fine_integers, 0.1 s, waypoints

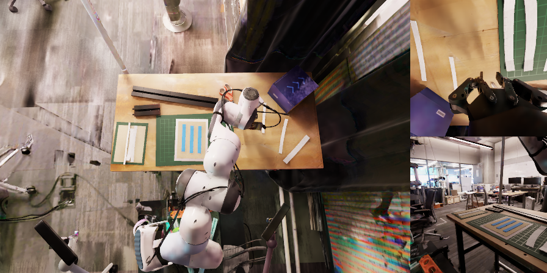R 619 -281 59, -2 -2 -100, 16 99 -2, 37. Camera 225 -60 1308, 24 -1 -97, -3 -100 0
61904,-28079,5935,-2451,-31137,323,3653

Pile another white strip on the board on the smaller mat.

63156,-31704,5828,-1159,-31355,-35,3628
